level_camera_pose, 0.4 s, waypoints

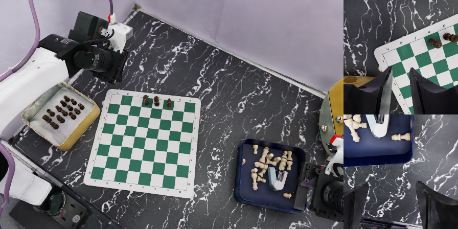R 321 611 45, 8 95 31, 97 0 -26, 69. L -171 627 404, 28 84 47, 87 -2 -49, 25. Camera 768, -1 92 40, 100 1 0
R580653261508595531597500474069 L457657351528584547587498451025

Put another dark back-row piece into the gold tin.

R580653261508595531597500474070 L478667347525582551589501455025
